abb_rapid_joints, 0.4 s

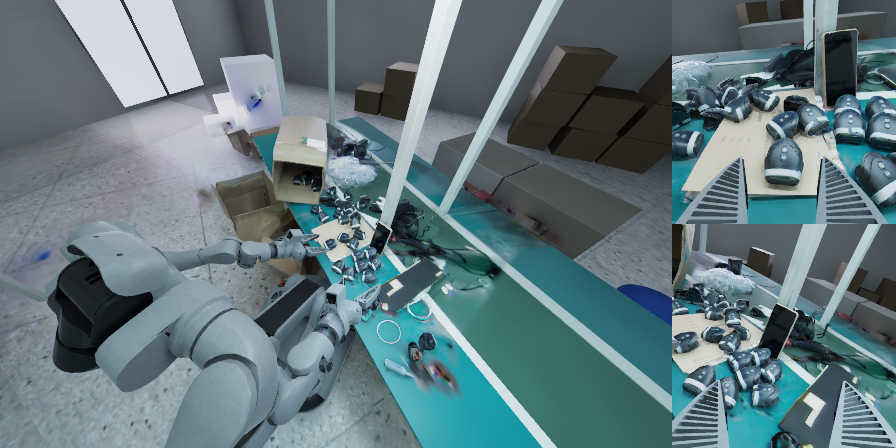R joints -156 5 4 -166 -21 -23 16, 356 -255 186, 92 1 -40, 14 -94 31, 119. L joints 90 41 36 -134 -37 38 29, 507 5 74, 80 -38 -46, -47 -88 -10, 79. Camera -2 -358 871, 59 33 -73, 50 -87 1
T_ROB_R: MoveAbsJ [-156.3,5.2,4.4,-166.3,-21.4,-23.3,16.3], vmax, fine, tool0;
T_ROB_R: g_MoveTo 118.7;
T_ROB_L: MoveAbsJ [89.6,41.0,36.2,-134.2,-36.8,38.2,29.2], vmax, fine, tool0;
T_ROB_L: g_MoveTo 78.5;

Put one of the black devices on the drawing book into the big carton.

T_ROB_L: MoveAbsJ [87.2,39.0,38.0,-129.9,-35.4,36.5,27.7], vmax, fine, tool0;
T_ROB_L: g_MoveTo 80.5;
